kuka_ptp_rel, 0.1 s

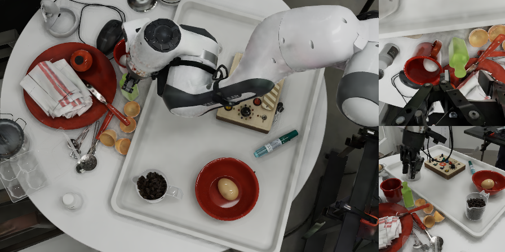R joints -16 58 15 -79 -25 152 15, 795 -52 152, 31 -2 -95, 7 100 0, 46. Camera 485 363 1427, 10 -26 -96, -94 -35 0

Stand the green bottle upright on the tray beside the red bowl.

PTP_REL {A1 0.33, A2 1.92, A3 -0.02, A4 2.31, A5 0.04, A6 -0.35, A7 -0.27}
GRIP(46.0)
